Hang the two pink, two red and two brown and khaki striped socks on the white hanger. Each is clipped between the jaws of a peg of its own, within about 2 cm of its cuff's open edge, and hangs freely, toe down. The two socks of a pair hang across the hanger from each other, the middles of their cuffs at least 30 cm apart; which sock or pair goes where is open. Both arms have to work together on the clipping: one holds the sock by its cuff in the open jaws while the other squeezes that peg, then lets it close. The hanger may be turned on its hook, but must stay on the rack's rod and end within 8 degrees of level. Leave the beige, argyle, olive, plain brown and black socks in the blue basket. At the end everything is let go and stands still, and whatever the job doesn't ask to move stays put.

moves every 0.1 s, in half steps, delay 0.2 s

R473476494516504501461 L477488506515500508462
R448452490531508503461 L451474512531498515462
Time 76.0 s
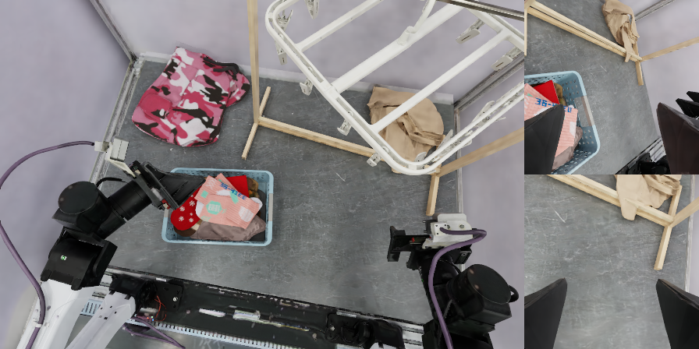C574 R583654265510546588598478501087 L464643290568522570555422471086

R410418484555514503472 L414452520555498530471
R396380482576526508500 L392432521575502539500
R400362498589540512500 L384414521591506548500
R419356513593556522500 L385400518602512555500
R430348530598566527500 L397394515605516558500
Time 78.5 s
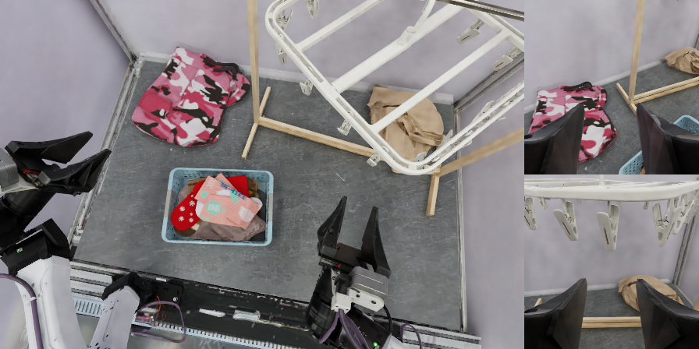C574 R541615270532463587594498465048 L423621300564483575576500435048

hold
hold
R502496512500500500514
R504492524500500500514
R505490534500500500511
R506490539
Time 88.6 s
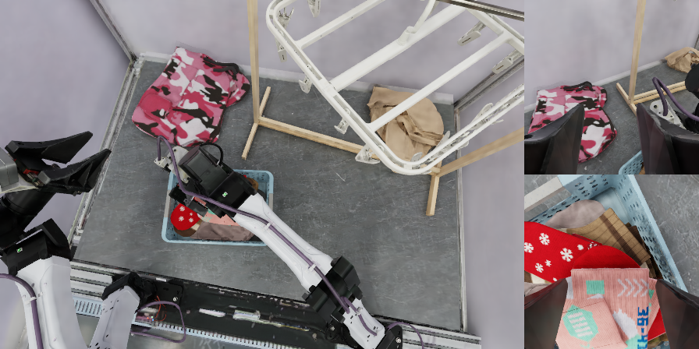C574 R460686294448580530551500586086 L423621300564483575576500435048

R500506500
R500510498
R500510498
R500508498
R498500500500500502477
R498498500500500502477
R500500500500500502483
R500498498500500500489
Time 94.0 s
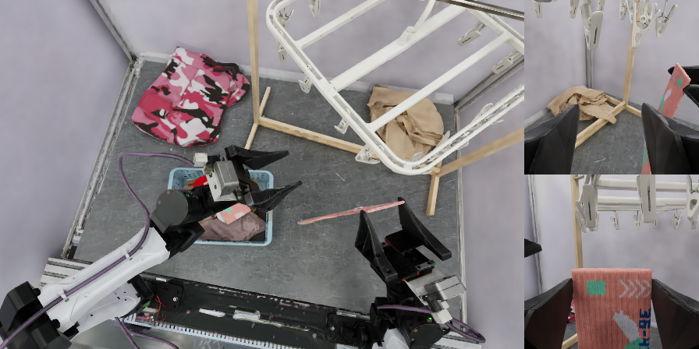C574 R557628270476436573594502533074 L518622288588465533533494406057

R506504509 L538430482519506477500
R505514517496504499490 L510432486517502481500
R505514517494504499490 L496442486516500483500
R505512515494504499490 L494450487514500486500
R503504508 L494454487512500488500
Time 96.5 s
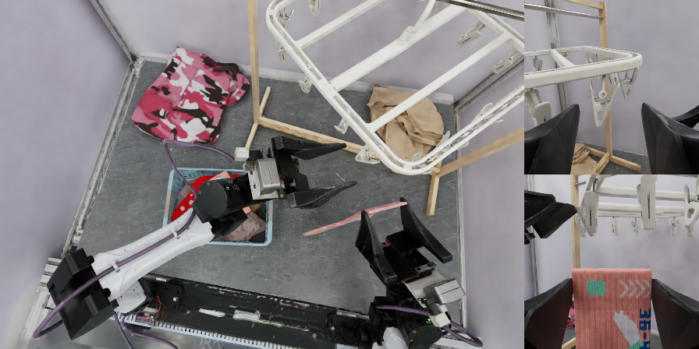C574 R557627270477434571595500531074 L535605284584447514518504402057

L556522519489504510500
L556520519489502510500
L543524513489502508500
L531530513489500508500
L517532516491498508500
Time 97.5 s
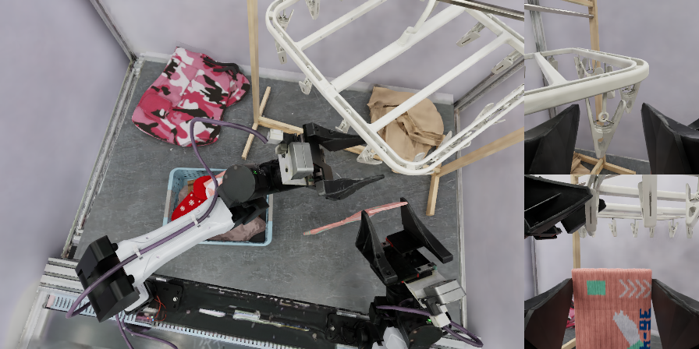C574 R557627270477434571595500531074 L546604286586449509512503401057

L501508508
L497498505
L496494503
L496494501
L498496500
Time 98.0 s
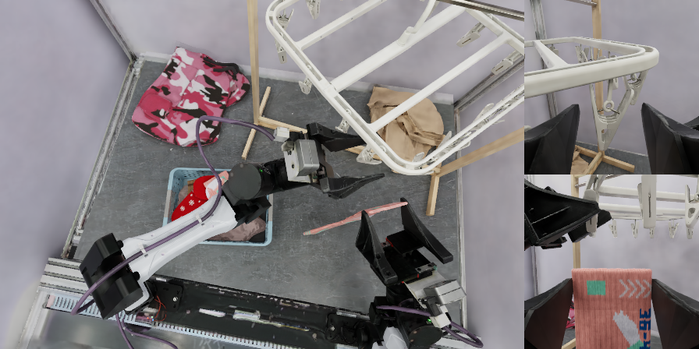C574 R557627269477434571595500531074 L547607288587452511513500401057

L498496500
L498496500
L498496500
L498496500
L498496500
L498496498
L495482497500500500486
L491468497500500500486
L491468497500500500489
L491476497
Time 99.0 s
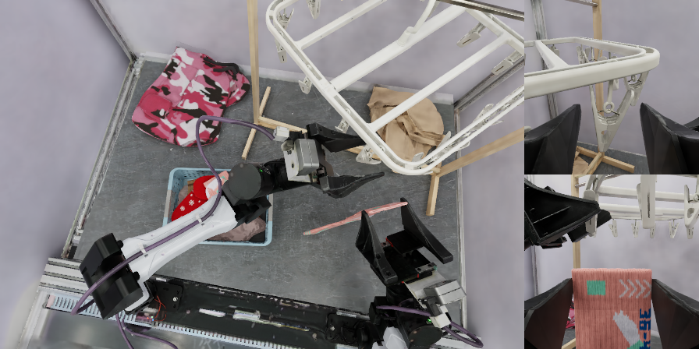C574 R557627269477434571595500531074 L547607288587451511513500401049

L493488495
L493490497
L492488499500502500492
L490484502502500498492
L490482504504500497486
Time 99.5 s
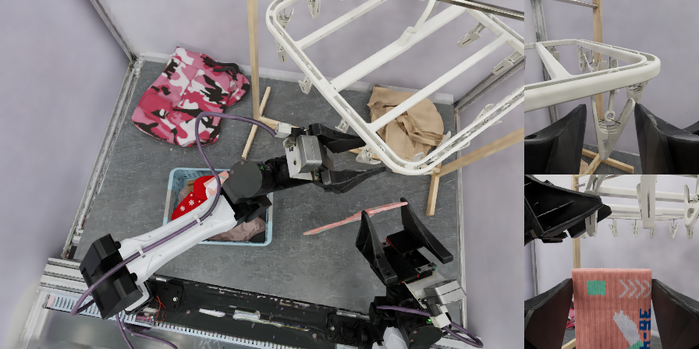C574 R557627269477434571595500531074 L547606288587452512513499401043

L491486508504500497491
R488492528500510500490 L491486508504500497473
R475486557500522498490 L491488506504500497477
R465478585498532498490 L493492505502500498482
R474484603491544497490 L497496496504504499489
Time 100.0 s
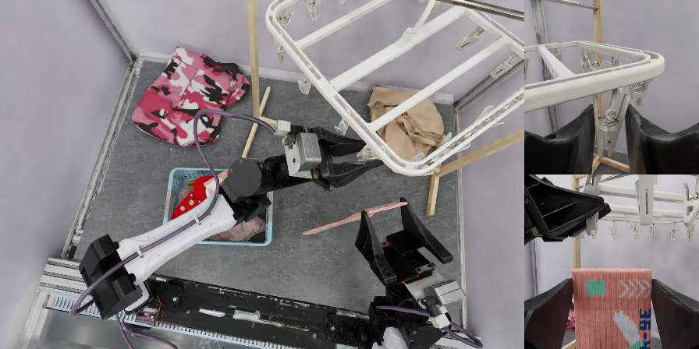C574 R555625270476433570595499531074 L547604289587452512514499401022

R498482591494542499490 L497496494504504499489
R514480573498534498490 L497496494504502499489
R523490543498524500490 L497496496
R518502523496516499490 L497494496
R513506508498510500490 L497494496
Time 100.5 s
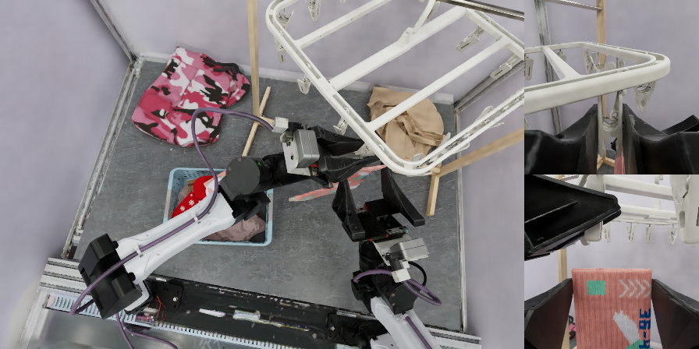C574 R547621287485435575598499519074 L546604290587452513514499401018

R511504504498506500490 L498494498
R509504503 L498494498
R507502503 L498494498
R507502503 L498494498
R505502503 L498494498
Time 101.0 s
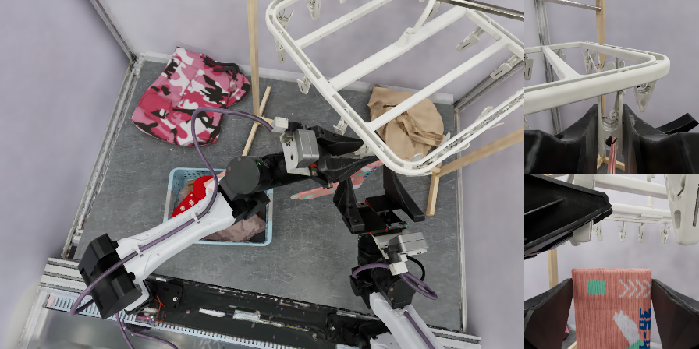C574 R548622289488436576599499515074 L546604290587452512514499401018

R504502501 L498496498
R502502502 L498496498
L498496498
hold
hold
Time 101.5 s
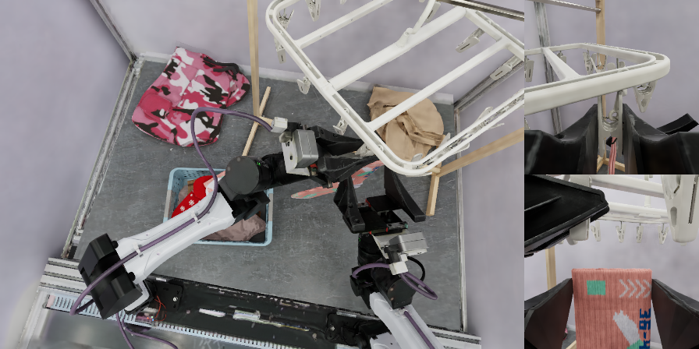C574 R549622289489436576599499514074 L546604289587451512514500401018

hold
hold
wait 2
R496486499
R491474497
R489462496
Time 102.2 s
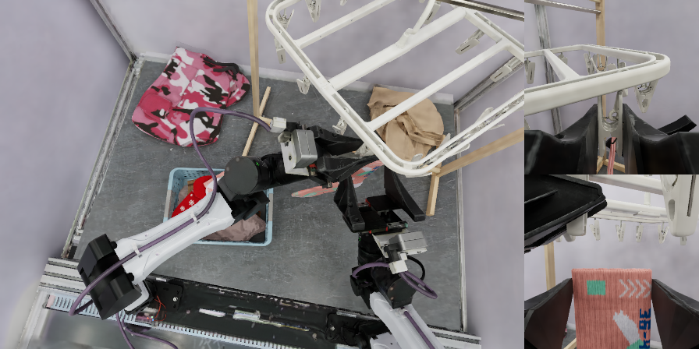C574 R549622289489436576599499514074 L546603289586451512514500401018

R487456492
R487474494
R484492499
R486502500
R488500500
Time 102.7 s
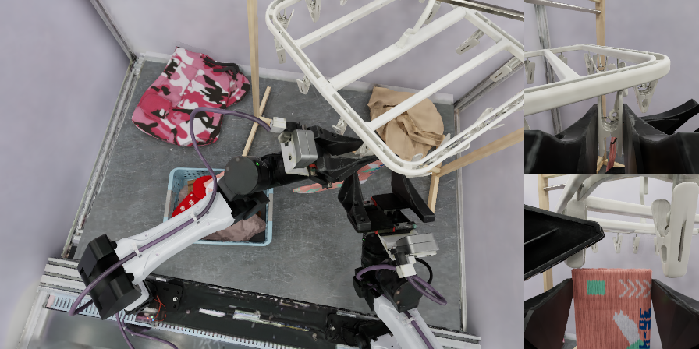C574 R549615289490435575599499512074 L546603289586451512514500401018

R488492498
R487482496
R487480496
R487482496
R488484498
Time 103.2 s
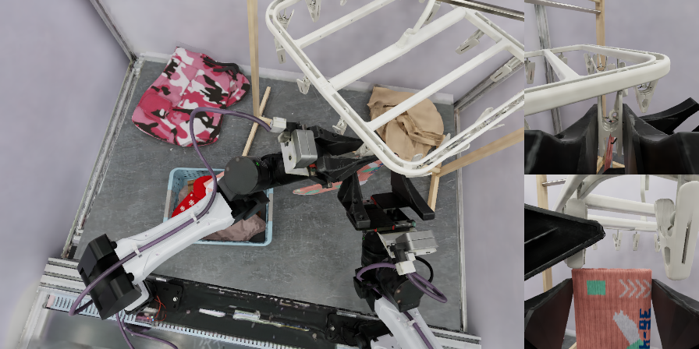C574 R549615289490436576599499512074 L546603289586451512514500401018

R488484498
R488488498
R487490496
R487492496 L502504500
R489492496 L502504500
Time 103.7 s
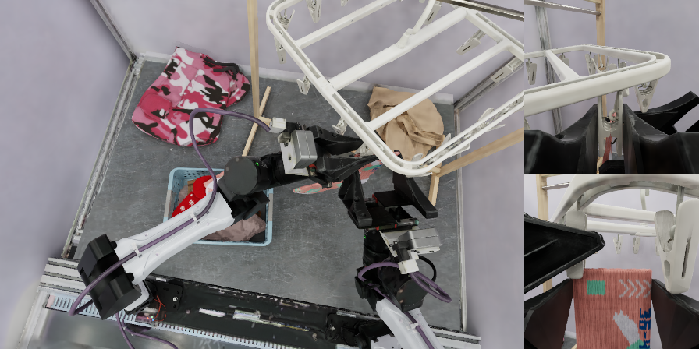C574 R549613290490437577599499511074 L546603289586451512514501401018

R489492496 L502504500
R489492496 L502504502
R489494496 L502504502
R491494495 L502506502
R495496497 L502506502
R497498496 L502506502
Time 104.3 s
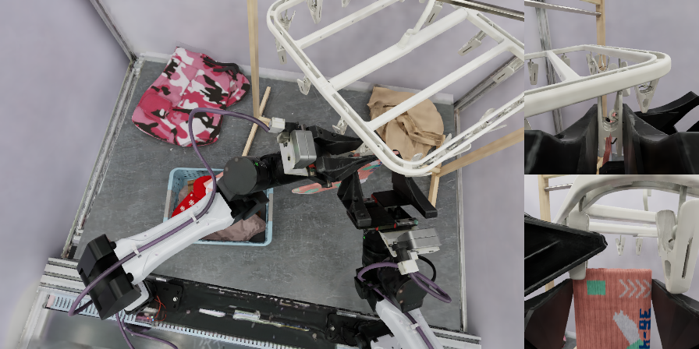C574 R548612290490437577599499512074 L545602289586450512514501401018

L502506502
L502506502
L503506504
L503506504
L502506502
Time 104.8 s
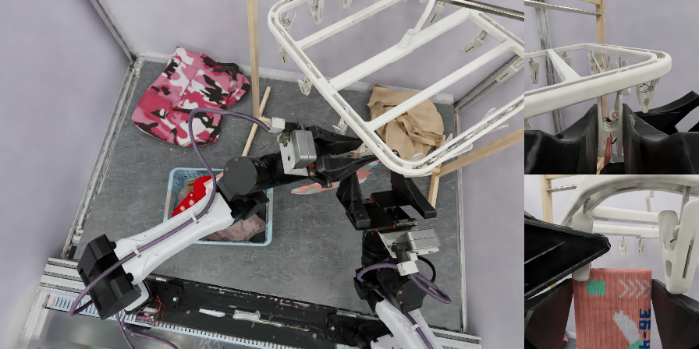C574 R548612289489436576599499513074 L546603289586451512514501401018

L502506502
R498498500 L502506502
R498494498 L502506502
R496494499 L502506502
R498494500 L502504502
R498494500 L502504502498500500528
R500494500 L500504502498500500528
R498494500 L502504502498500500525
R498492498 L502506502
R498492498 L502506502
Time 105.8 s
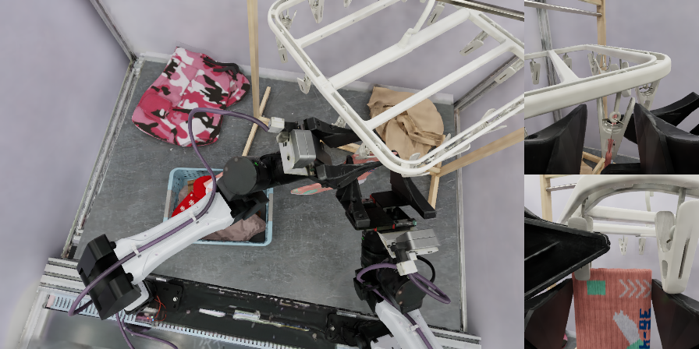C574 R548612289490437577599499513074 L545602290586450512514501401044

R498492498 L502506502
R498494498 L502506502
R500494498 L502506502
R500494498 L504506499
R500494498 L479512497
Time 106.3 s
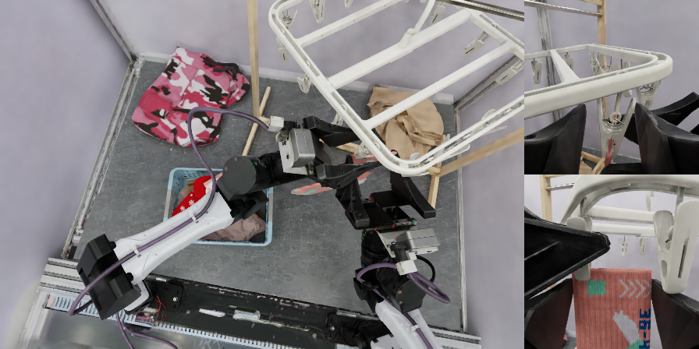C574 R547612290490437577599499512074 L545602290586450512514500401045

R500494498 L457518495
R500494498 L427534489
R500494498 L410542484501502504500
R503514506 L400548482503504504500
R504534514 L396552480503504504500
R507548519 L410542480502504502500
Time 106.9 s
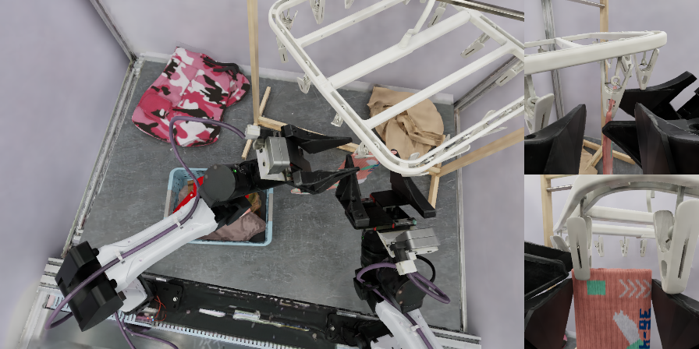C574 R547611290490437577599499512074 L535608289587452514515499401045

R506568527 L420516478507504495500
R505566521491500497514 L444478481510504488500
R511560517489502498513 L463464482512502488500
R510548511489502498511 L478462487512502488500
R510546511489502498500 L482468489511500490500
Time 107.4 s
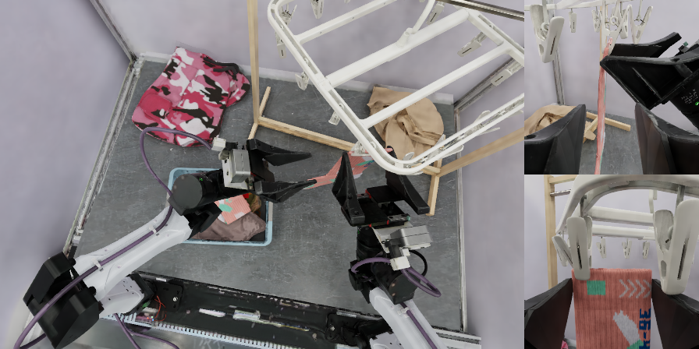C574 R546613291489433573599499514080 L522620287590459514513496401045

R510552513487502496500 L485470492509500491500
R508554515485502496500 L485472494507498491500
R507552517485502496500 L485474494507498491500
R502534512489502498500 L487480496505498493500
R499518508493500497500 L492490499
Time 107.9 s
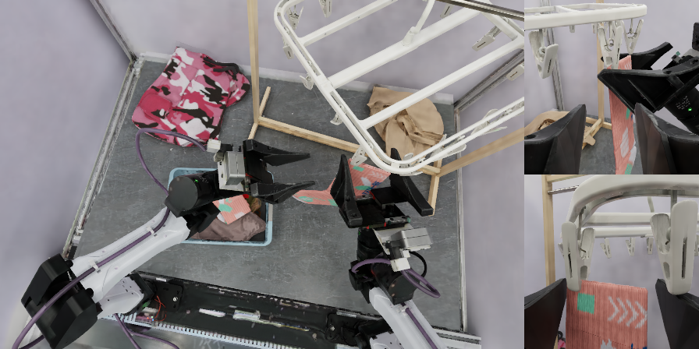C574 R548615291490433574599499513086 L521618286589457511512499401045

R503514481
R505518459 L503506504
R511520427486500498500 L503508504
R513510407480500499500 L503506504
R513506395469500499500 L503506504
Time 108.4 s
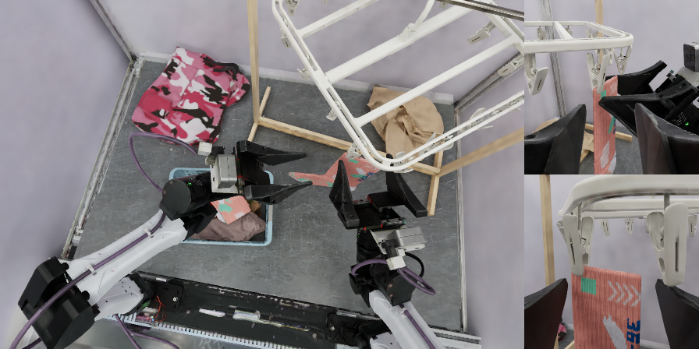C574 R548622289489437577599498513086 L519615285588453510512501401045

R511520395459500496500 L503506504
R507552430448502492500 L503506504
R502578463442504489500 L503506504
R496582503447506486500 L503506504
R498562514462508488500 L503506504
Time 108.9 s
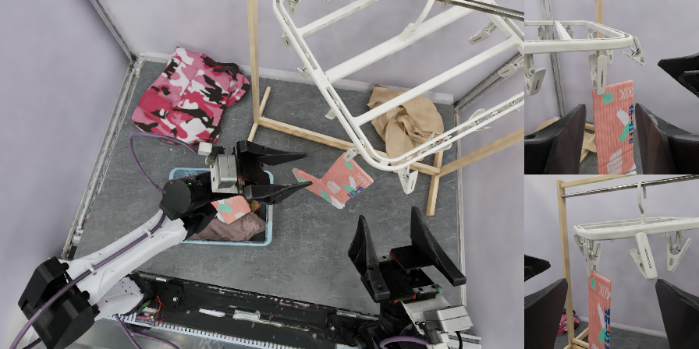C574 R552614264488440579599502517086 L519615285588453511512501401045

R504530510479508493500 L503504504
R507504503491506497500 L503504504
R506488497 L503504504
R505480495 L503504504
R505478495 L502504502
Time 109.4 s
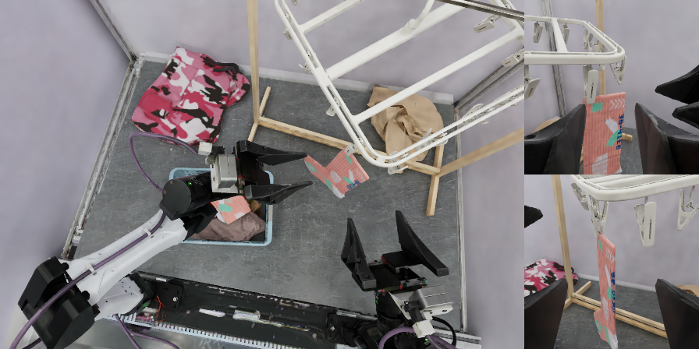C574 R551626266486459590599500515086 L519615285588454511513501401045

R503482495
R501490496
R500496498
hold
hold
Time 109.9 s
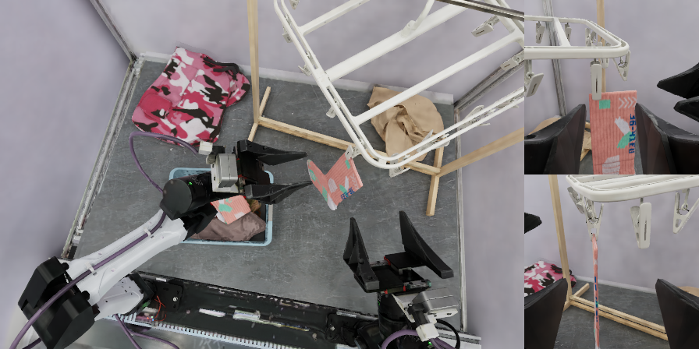C574 R552624265487459590599500514086 L519615285588454511513500401045

hold
hold
hold
hold
hold
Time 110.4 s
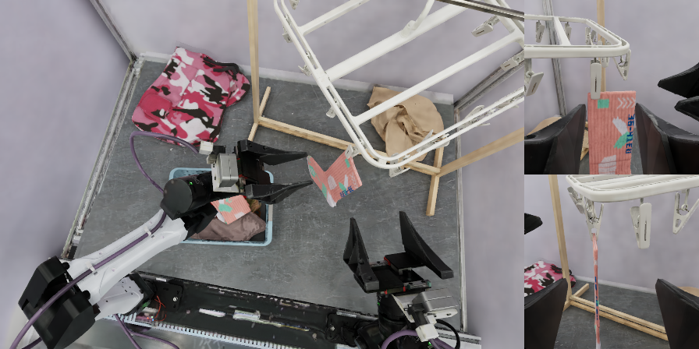C574 R552624265487459590599500514086 L520616285588454511513500401045

hold
hold
hold
hold
hold
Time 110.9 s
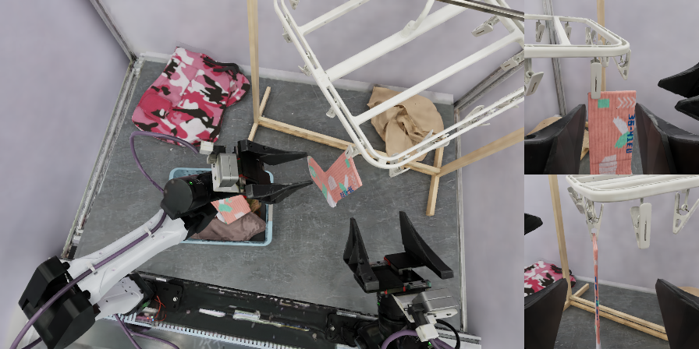C574 R552624265487458590599500514086 L520616285588454511513500401045

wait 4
L466500505498494502500
L435502510497486505500
L381504517495474509500
L342488515498466511500
R466498505498510500462 L322480514500462510500
R433496511498520500462 L324490514498464514500
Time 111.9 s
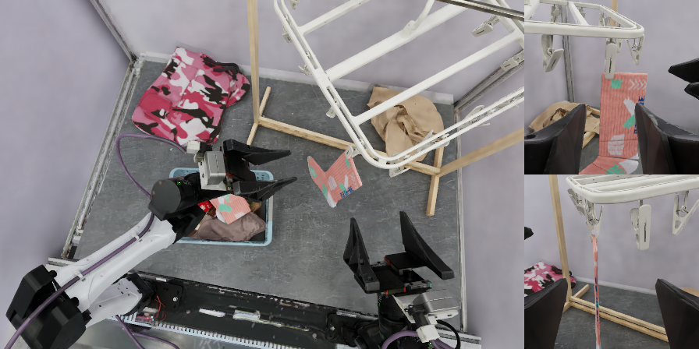C574 R552624265488458590599500514086 L510620289589459521521496402045

R384494525496536499473 L335514516493466519500
R376490536496560499500 L343534517485470523500
R393476552494572503500 L344540515483472523500
R410462557493574509500 L346538513481474523500
R429450576493570517500 L347536508481476521500
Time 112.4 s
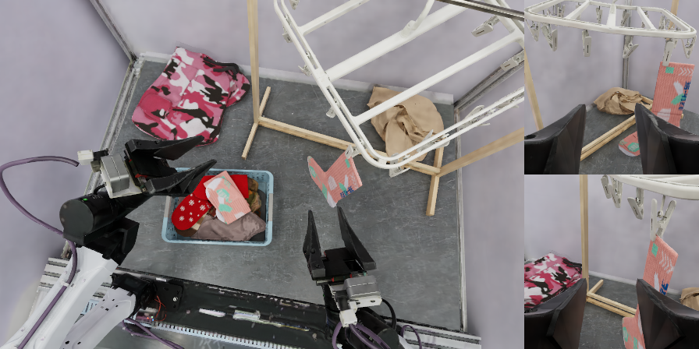C574 R525627270488463592599492510048 L472615295580463548551499414045

R435458589488562516500 L353534505481478519500
R462476617487558510500 L357532503481480517500
R480492643488556500500 L362524500484482517500
R520504665489558494500 L394514495488490514500
R541506670492558489500 L424502494492496513500
